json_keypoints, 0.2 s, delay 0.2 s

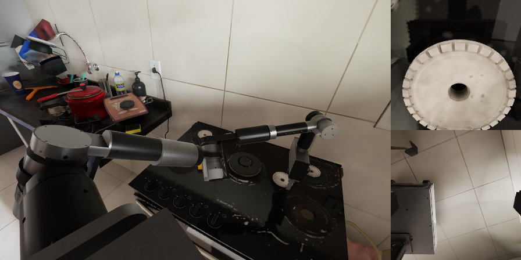R 463 -415 104, 4 1 -100, 1 -100 -1, 82. L 742 221 24, -1 0 -100, -88 -47 0, 75. Base. Head 51 34. Camera 112 57 623, 52 64 -56, 78 -63 1
{"right": {"points": [458.5, -416.4, 223.7, 462.8, -364.0, 104.4, 463.7, -465.9, 103.2]}, "left": {"points": [743.0, 220.8, 144.4, 700.3, 198.4, 24.6, 784.3, 243.7, 24.1]}, "base": [0.0, 0.0, 0.000], "head": [0.890, 0.594]}

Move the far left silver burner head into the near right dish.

{"right": {"points": [458.3, -416.4, 223.6, 462.7, -364.2, 104.3, 463.6, -466.1, 103.2]}, "left": {"points": [729.8, 195.1, 188.5, 692.2, 175.4, 68.7, 765.7, 215.5, 68.3]}, "head": [0.888, 0.592]}
